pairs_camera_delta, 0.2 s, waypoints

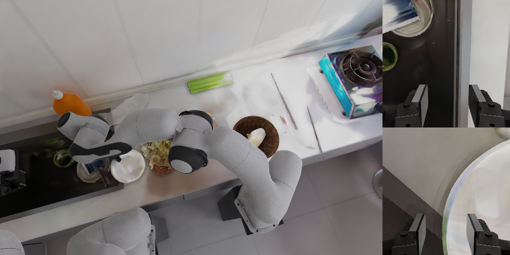R -360 141 1151, 33 52 79, 81 27 -52, 36. L -595 179 847, 0 38 92, 28 89 -37, 36. Camera 1372, 0 -38 -93

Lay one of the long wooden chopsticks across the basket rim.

R: position x=-4 y=-8 z=-14 rotation rx=-0.4 ry=-0.2 rz=-0.1 grip=+1 | L: position x=+0 y=+0 z=+0 grip=+1
